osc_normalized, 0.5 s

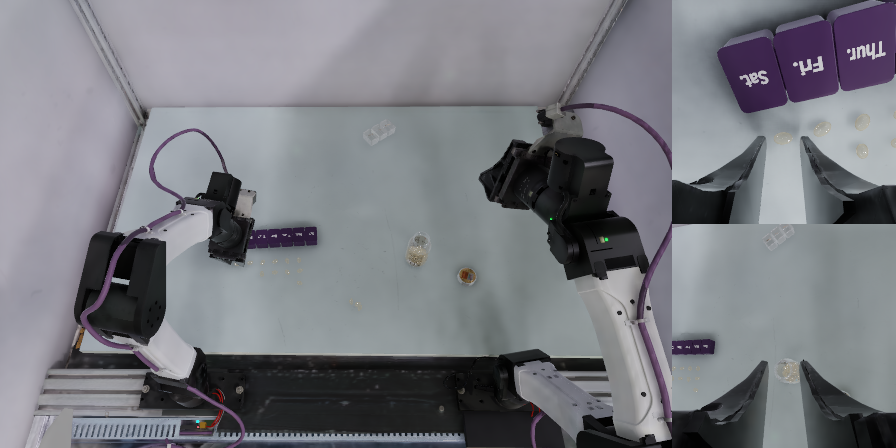R 287 -236 334, 88 22 -42, 10 -95 -29, 23. L 286 254 22, 27 -5 -96, -18 -98 0, 24. Camera -177 14 963, 51 2 -86, 1 -100 -1

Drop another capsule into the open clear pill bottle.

[-0.182, 0.486, -0.529, -0.321, 0.298, 0.499, 0.49, -0.019, -0.085, 0.418, -0.022, -0.107, -0.064, 0.42]
